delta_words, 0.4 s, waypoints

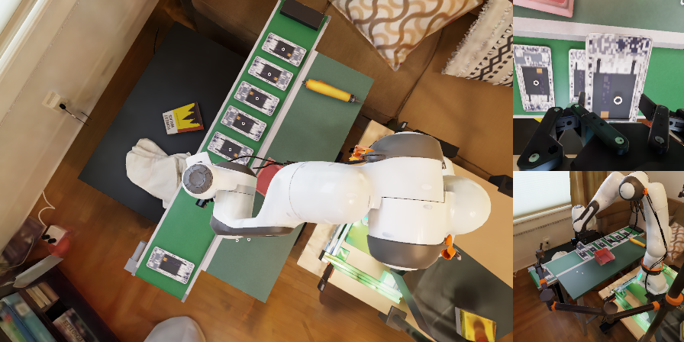R -145 1022 43, -3 100 -3, -44 -4 -90, 80. Camera 1407, 0 100 10, 100 0 0

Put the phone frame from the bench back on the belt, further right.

R left 40 down 32 near 31 tipaway 2 cw 1 tipright 2 close 40
